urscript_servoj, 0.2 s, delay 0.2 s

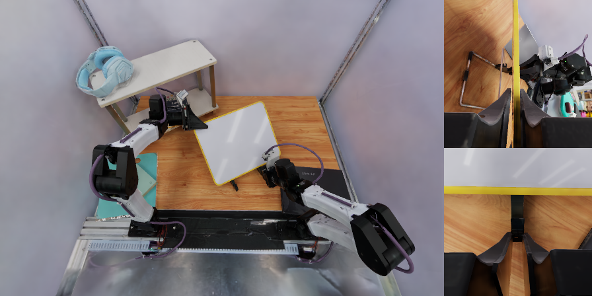R joints 30 63 16 5 1 0, 233 -178 32, 64 35 -68, 48 -88 1, 13. L joints -6 99 67 5 69 -31, 374 101 230, 23 -96 -16, -50 -26 82, 6. Camera -113 11 861, 51 2 -86, 2 -100 -1
servoj([0.5177, 1.1053, 0.2711, 0.0849, 0.0103, 0.0044]) # right
rq_move(219) # right
servoj([-0.1006, 1.7250, 1.1623, 0.0915, 1.1960, -0.5398]) # left
rq_move(238) # left

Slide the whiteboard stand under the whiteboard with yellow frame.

servoj([0.5177, 1.1066, 0.2730, 0.0826, 0.0102, 0.0044]) # right
rq_move(255) # right
servoj([-0.1013, 1.7212, 1.1413, 0.0839, 1.1972, -0.5511]) # left
rq_move(255) # left
